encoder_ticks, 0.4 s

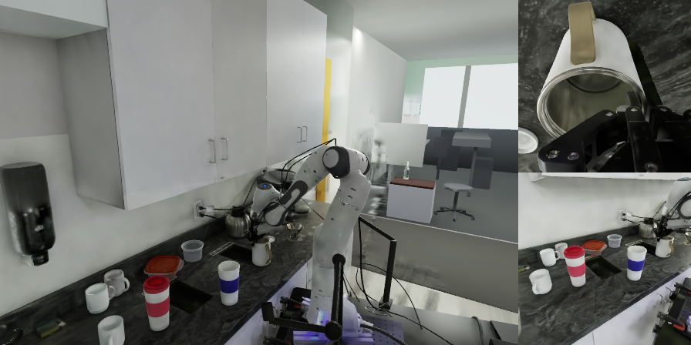R joints 9 -21 -44 -157 -40 155 40, 385 -228 117, 22 -19 -96, 65 76 0, 9. Camera -98 1135 817, 31 -92 -22, -95 -32 0
2154,1806,1545,260,1592,3806,2502,9

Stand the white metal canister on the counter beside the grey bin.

2152,1723,1575,286,1608,3696,2485,0
